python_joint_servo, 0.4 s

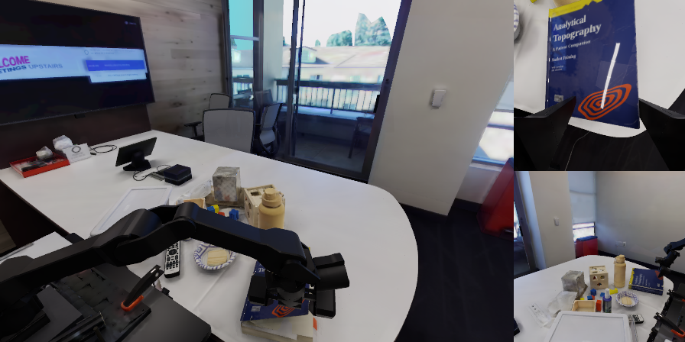R joints -57 159 132 -55 -21 -72, 348 -422 112, 37 9 -92, 28 -96 2, 86. Camera -11 -532 648, 79 44 -43, 49 -87 -1
arm.servo_j([-0.994, 2.780, 2.305, -0.957, -0.364, -1.262])
arm.gripper.move(0.086)

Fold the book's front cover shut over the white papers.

arm.servo_j([-0.993, 2.748, 2.266, -0.929, -0.330, -1.260])
